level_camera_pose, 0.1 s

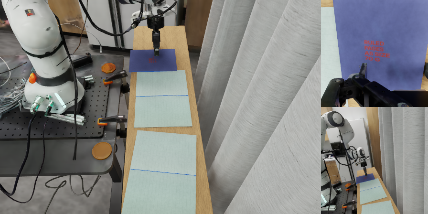R -17 710 873, 2 94 -35, -2 35 94, 87. Camera 748, 0 79 62, 100 0 0
R496678468502594465498535594087

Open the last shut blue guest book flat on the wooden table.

R496677466502594466497535594087
